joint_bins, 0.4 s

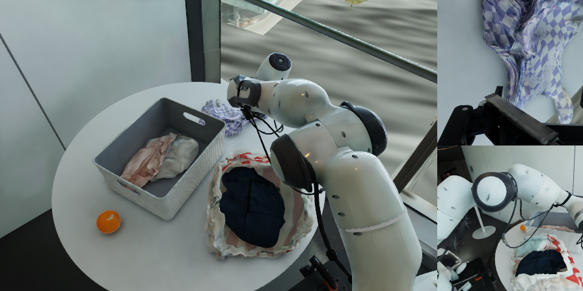R joints -5 53 -17 -77 33 154 61, 807 -254 119, 45 -8 -89, 88 -15 45, 87. Camera 60 336 969, 56 -33 -76, -51 -86 0

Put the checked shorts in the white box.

127 130 128 129 129 130 129 251
